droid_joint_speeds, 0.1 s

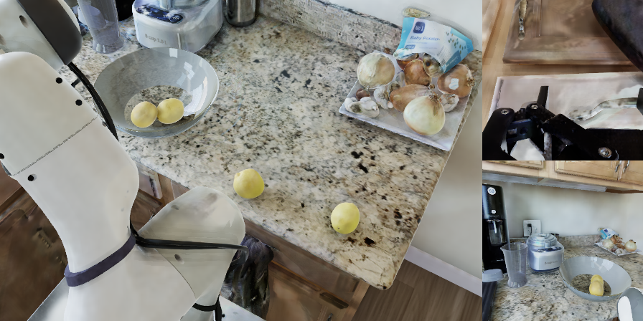R joints 82 44 -19 -123 -88 163 159, 284 445 -129, 54 2 -84, 5 100 6, 88. Camera -168 -206 846, 54 31 -78, 49 -87 0

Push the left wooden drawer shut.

[0.04, 0.05, -0.10, 0.05, 0.01, 0.07, 0.03, 0.00]
